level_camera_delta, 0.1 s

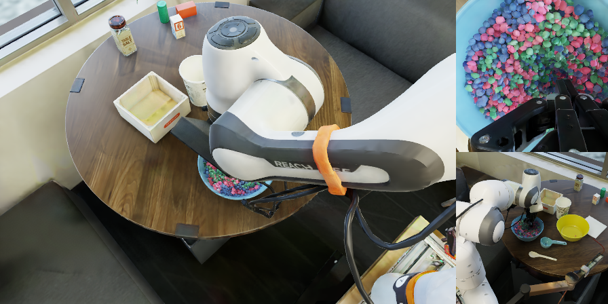R 9 610 310, 0 100 -1, -77 1 64, 3. Camera 666, 0 89 46, 100 0 0

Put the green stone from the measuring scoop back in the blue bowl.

R500503495501501500497
